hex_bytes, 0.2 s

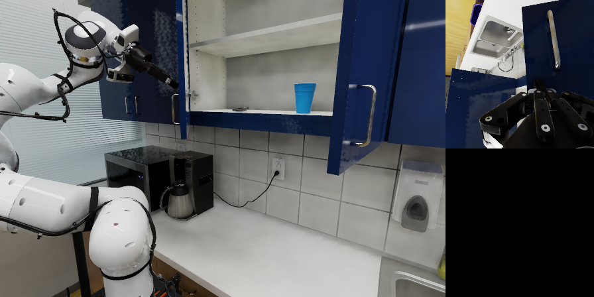R -162 -53 785, 81 59 -3, 5 -2 100, 1. Camera 696, 0 21 98, 100 0 0

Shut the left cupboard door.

6308E7A0978C84E7A7FC5
